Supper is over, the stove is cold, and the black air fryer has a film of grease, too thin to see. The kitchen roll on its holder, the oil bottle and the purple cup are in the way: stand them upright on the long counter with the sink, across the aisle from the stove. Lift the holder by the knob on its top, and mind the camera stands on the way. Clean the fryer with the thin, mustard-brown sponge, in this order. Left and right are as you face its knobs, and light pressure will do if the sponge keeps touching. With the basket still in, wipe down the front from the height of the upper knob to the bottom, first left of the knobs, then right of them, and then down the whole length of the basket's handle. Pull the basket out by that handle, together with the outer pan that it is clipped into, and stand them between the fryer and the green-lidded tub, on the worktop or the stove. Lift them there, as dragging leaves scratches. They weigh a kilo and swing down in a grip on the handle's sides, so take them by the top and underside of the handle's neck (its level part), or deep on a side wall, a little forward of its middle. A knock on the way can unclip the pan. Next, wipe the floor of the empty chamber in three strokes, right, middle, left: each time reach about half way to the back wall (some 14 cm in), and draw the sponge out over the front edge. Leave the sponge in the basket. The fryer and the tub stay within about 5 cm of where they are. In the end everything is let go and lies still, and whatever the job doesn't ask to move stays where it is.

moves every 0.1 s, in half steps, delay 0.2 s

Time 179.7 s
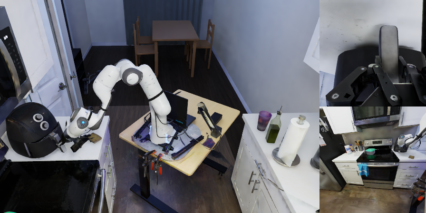C534 R335774541438573527460499409034e454657572

R549492483
R549492483
R549492485
R549492485
R549492485
R547492485
R547492485
R547492485
R547492485
R500500500500500500490
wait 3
R528494490
R551488482501500496490
R553486482
R571486475
R584486469
R582486470
R586486469
R582484470
R575486475
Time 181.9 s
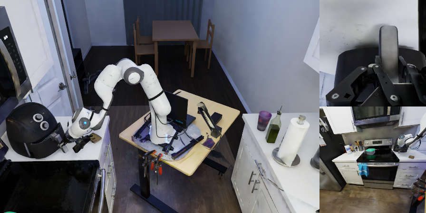C534 R339774539438573527460499408034e455655571

R570486479
R564486482
R551486488
R540488492
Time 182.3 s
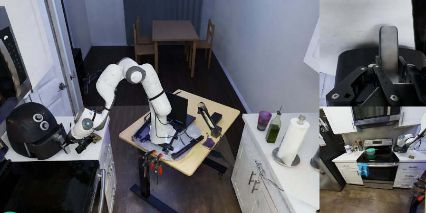C534 R343774537438574527460499408034e458654571

R531488495
R525490498
R525490498
R523490497
R520492499
R520492499
R520492499
R520492499
R520492499
R520492499
R520492499
R520492499
R520492499
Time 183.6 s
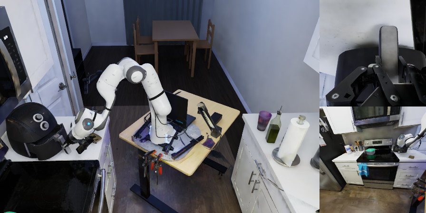C534 R344774536438574527460499408034e458654571

R518494501
R512494502
R508496503
R504496503
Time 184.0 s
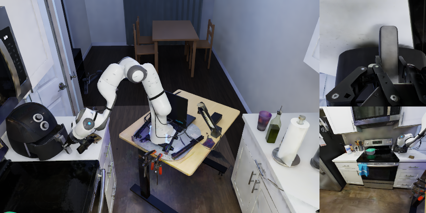C534 R346773536439574527460500409034e459653571

R502498502
R502498502
R502498502
R502498502
R502498502
R502498502
R502498502
R502498502
R502498502
R512498498
R525498494
R534500489
R541500486
R537500486
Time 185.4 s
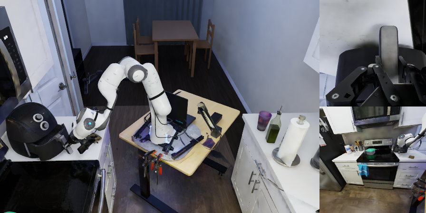C534 R348773536439574527460500409034e460652572

R533500485
R527500486
R521500485
R514498488
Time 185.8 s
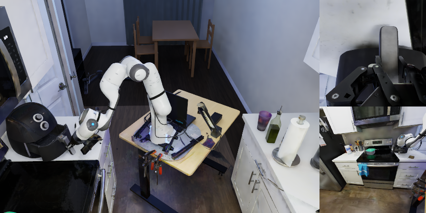C534 R353774535440575527460501408034e462651572

R506496489
R502494490
R499494492
R499494492
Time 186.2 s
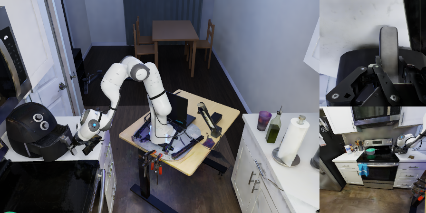C534 R355775534440575528460502408034e463651572

R499494492
R497494491497500504526
R497494491497500504526
R497494493497500504526
R492496497499500504518
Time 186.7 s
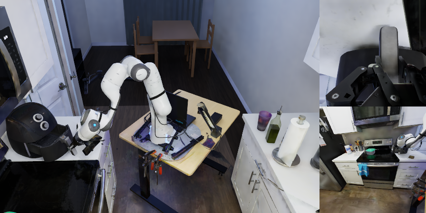C534 R355774534440575528460501408034e463651571

R487498506500500502508
R484502512
R484504512
R487504508
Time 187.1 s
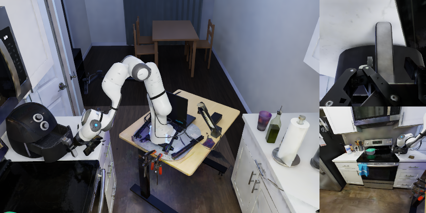C534 R357773531439575526460500408060e465650571

R488504502
R490504498
R493504495
R493504495
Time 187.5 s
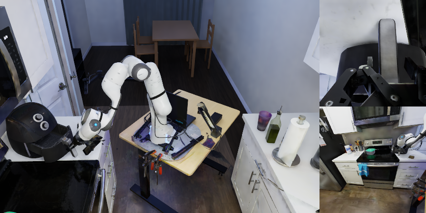C534 R356773533439574527459500409060e465650572

R510486487
R527468480
R544444481498500498500
R559422483499500494500
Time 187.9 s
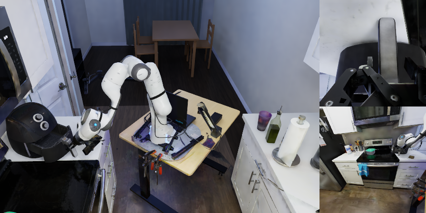C534 R355773533438574527460500408060e465650572

R558410517497502483500
R555406551494500475500
R542410578493500468500
R535418588489498466500
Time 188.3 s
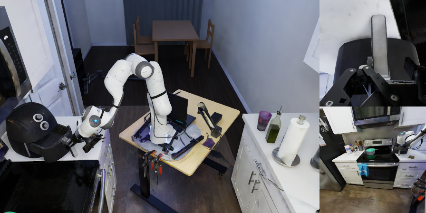C534 R358764530441577525460498409060e471647574

R522430591485496465500
R515440587483494465500
R495458580485494467500
R480474574485494467500
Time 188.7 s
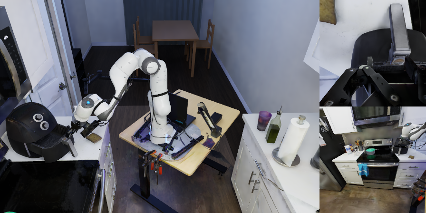C534 R359752542454586522458500409060e480643580

R468486564489496470500
R455496556490496472500
R442506548490496472500
R435514542490496474500
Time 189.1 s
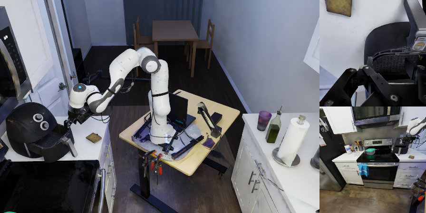C534 R355747555465592515459500409060e481643583

R445516530491496478500
R448516522491496480500
R459514516491496480500
R464508512491496482500
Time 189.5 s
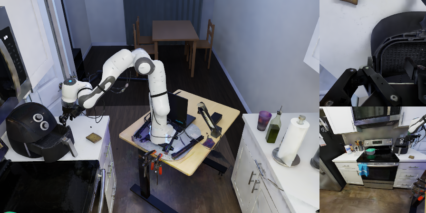C534 R347747564473595513459500409060e474645583

R470506509492496485500
R475504504492496487500
R482504499492496487500
R486504496492496487500
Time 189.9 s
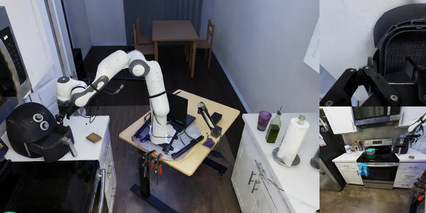C534 R340749568478597511459501409060e466648582

R490502496492496489500
R490502496492496489500
R492502497492496489500
R495502493493496491500
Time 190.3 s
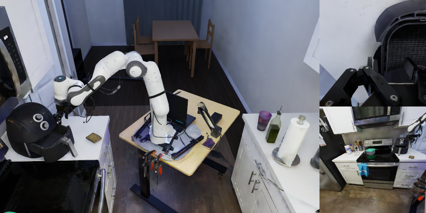C534 R336749571481598510459501409060e462650582

R500502490493496491500
R504502485493496493500
R507500483493496493500
R509500483493496493500
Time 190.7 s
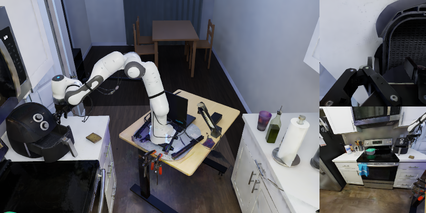C534 R335749572483598510459502409060e460651582

R511500483493496493500
R508500485495496495500
R506500491
R503500492
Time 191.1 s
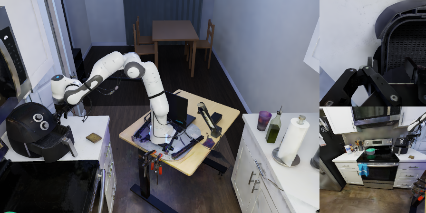C534 R335750571485599508460501408060e460651582

R503500496
hold
hold
hold
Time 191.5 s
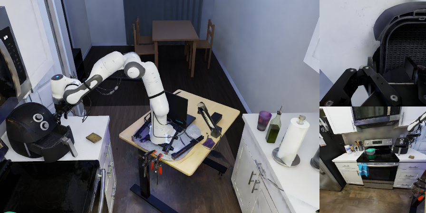C534 R336750570486599506461500408060e459651582

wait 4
R500524502
R502546502500498500500
R497568504
R493578505
R493562505
R493554507
R493542507
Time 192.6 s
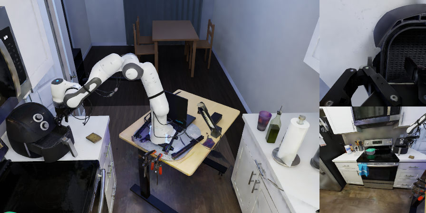C534 R336758570487599507462501408060e457653582

R493538509
R494528509
R494526509
R497522508
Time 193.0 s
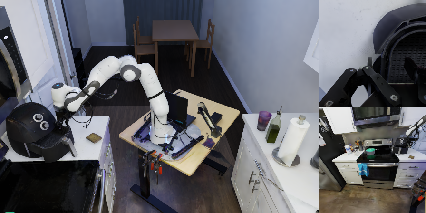C534 R335764570488599507462501408060e454655581

R497522508
R497516508
R497518508
R497518508
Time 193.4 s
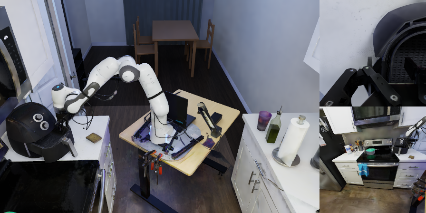C534 R334767570488599507462501408060e452656581

R496522510
R496518510
R499514508
R499508508
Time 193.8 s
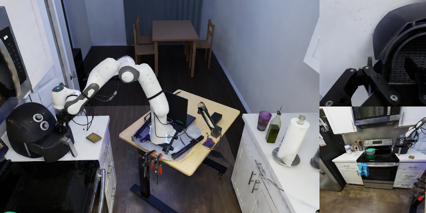C534 R334769570487599507462501408060e451657581

R499504508
R499502508
R499502508499498504460
R501502506499498504460
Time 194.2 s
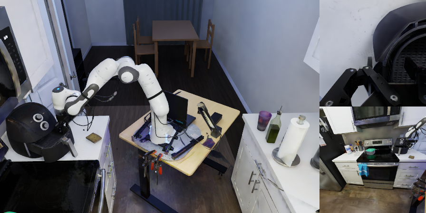C534 R334770570488599507462501408060e450657581

R503502505500498502460
R504500501500500502460
R504498499500500500465
R504494499500500500475
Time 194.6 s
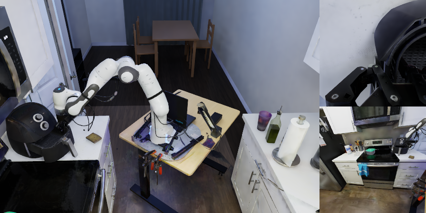C534 R333771572486599506462500407030e450657581

R506494501500500498485
R505502507500502498486
R505504509500502498487
R505504509500502498487
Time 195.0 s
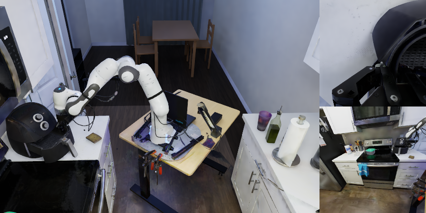C534 R333770570485599506463500407013e451657581

R505502509
R505502509
R503502509
R503502509
R503502509
R503502509
R503502509
R503502509
R503502509
R503502509
R503502509
R503502509
R503502509
R503502509
R503502509
R503502509
R503502509
R503496507496502497490
R503492507490502496490
R503486505485502496490
R501480504483500495490
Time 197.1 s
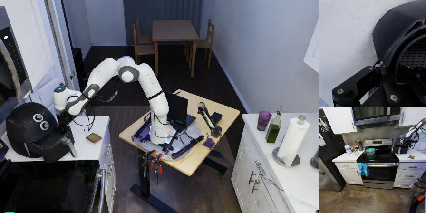C534 R333771570485599505463499407013e451657581

R498474500480498497490
R495466495480498499490
R494462489480498499490
R494458487480498499490
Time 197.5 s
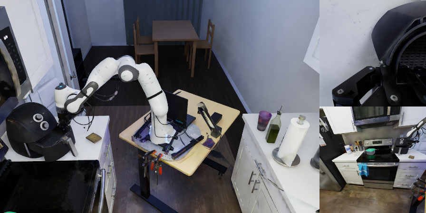C534 R335772572488599498460493408013e451657583

R496458485484496501490
R497456481488498502490
R499458478491498503488
R504458476493500503489
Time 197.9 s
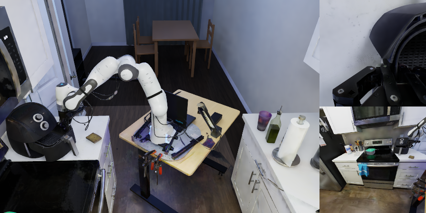C534 R336772573490599489461486409012e451656586

R506458475493500503489
R510458473493500503490
R515458472493500503490
R517460470493500503490
R513458472493500505490
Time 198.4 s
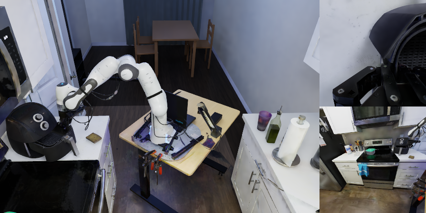C534 R336771572490599489461486409011e451656586

R506460475495500505490
R499460478495500505490
R496458477495500505490
R494458477495500505490
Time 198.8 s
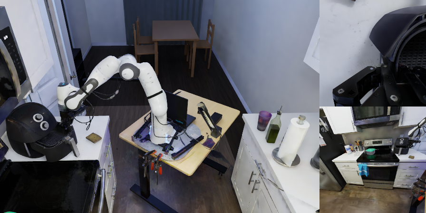C534 R339771572491599488461486409011e452655586

R492458476495500505490
R490458476495500507490
R487462478495500507490
R483466481497500508490
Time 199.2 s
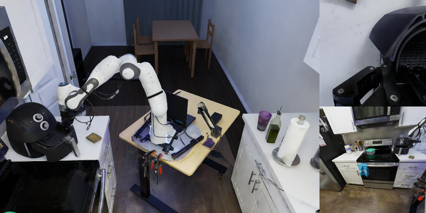C534 R340771571492599488461486409011e453655586

R482472485497500506490
R483482489497500506486
R485490494499498504486
R485494496499498504485
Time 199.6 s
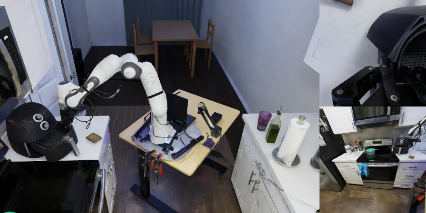C534 R340767569490599486460484410015e455653586

R486496498
R486496498
R488498500
R488500500
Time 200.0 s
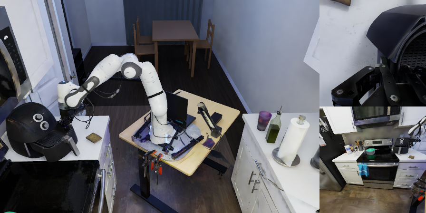C534 R340767569490598486460483410015e455653586

R490500500
R492502501
R494504501
R496504501
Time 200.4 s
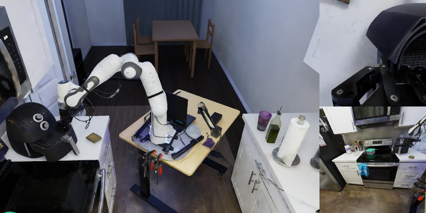C534 R339766569489598486462482409015e455653586

R496506501
R498506502
R498506502
R500506502
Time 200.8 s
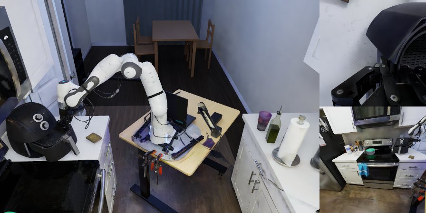C534 R338766568488598486462482409015e455653586

R502506502
R504506503
R506506503
R506506503
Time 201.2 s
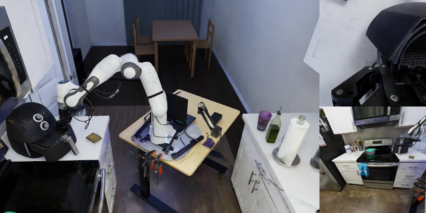C534 R337766568488598486462482409015e455653586

R506506503
R519508497
R530510493496500497490
R541512486494500497490
R551512484492500497490
R562512481492498497490
R570510481493498495490
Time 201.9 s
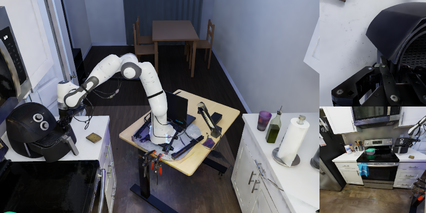C534 R338766567488598484461480410015e455653585

R582506479497498495490
R593504476
R599502475
R605500474
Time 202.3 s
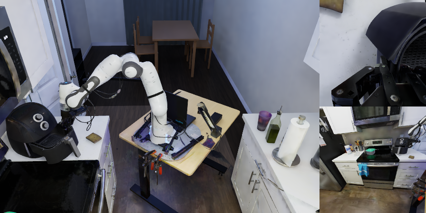C534 R342768564489597480461477411015e457652585

R609498475
R609498475
R609498477
R607498476
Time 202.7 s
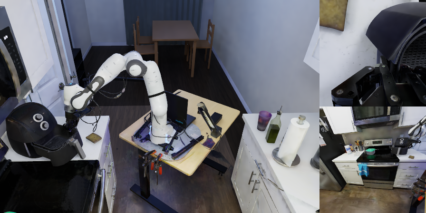C534 R350768560489597480462477410015e462649585

R609496477
R609494477
R603484466
R596476456
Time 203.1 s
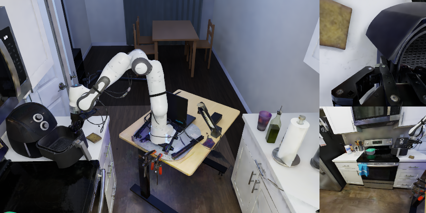C534 R360768556489597480463477410015e470646584

R562478439
R532484426
R511492429
R493500428
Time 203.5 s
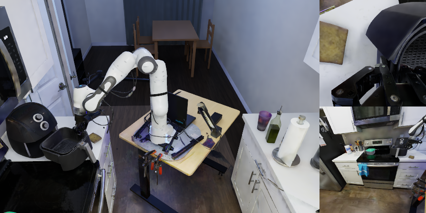C534 R370765547489597479463477410015e478644583

R477504428
R468508430
R461510427
R455512424
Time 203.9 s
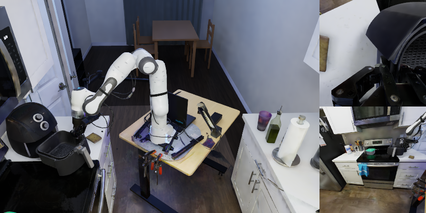C534 R369763535489597478462475411015e476644581

R456512430
R452512430505502497490
R448512431505502497490
R456512444507502495490
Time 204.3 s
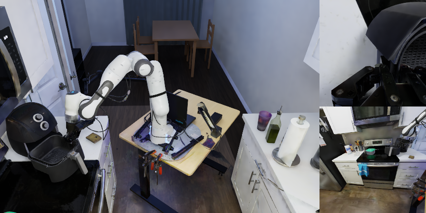C534 R363763524488597478462475411015e469647578

R450514444507500495490
R446514443507500495490
R453514454507500495490
R445514453507502495490
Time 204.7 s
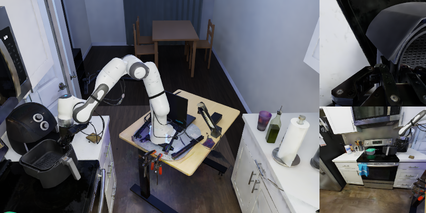C534 R355763514488597477462474411015e461651575

R437516452509502495490
R443516461509502495490
R436518456509502497490
R432518455509502497490
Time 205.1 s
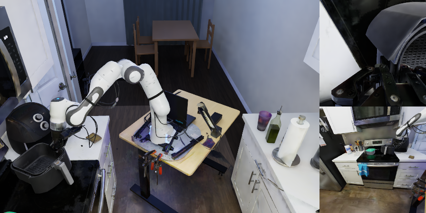C534 R347763506488597477462474411015e454657572

R439518462509502497490
R434518459509502497490
R428520456509502497490
R444520469509502497490
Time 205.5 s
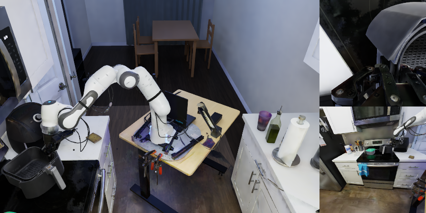C534 R339763498488597477462474411015e446664568

R448526472509502497490
R453532476509502497490
R462544486509504497490
R471554491509504497490
